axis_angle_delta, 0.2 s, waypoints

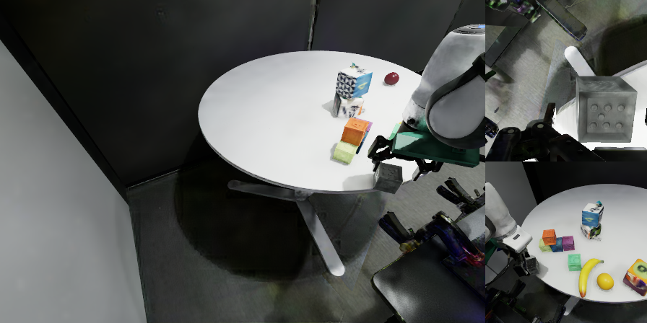R 353 55 52, 1 1 -100, 75 66 1, 88. Camera 142 548 542, 66 -25 -71, -43 -90 -8

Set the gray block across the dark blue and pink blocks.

position: 0.8 -0.1 -2.4; rotation: -0.87 0.37 0.33 0.9
